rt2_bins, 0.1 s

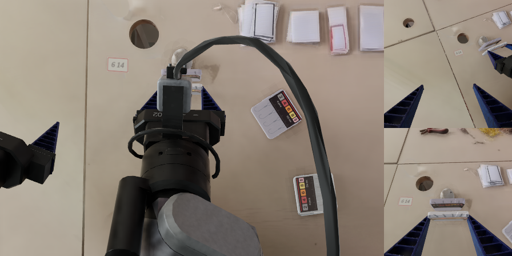R 416 0 67, 75 0 -67, 0 -100 1, 64. L 364 201 193, 56 -19 -81, -34 -94 -1, 87. Camera 320 -14 721, 6 -1 -100, 1 -100 1

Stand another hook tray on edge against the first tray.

0 130 127 126 127 127 128 197 128 128 128 128 128 128 39
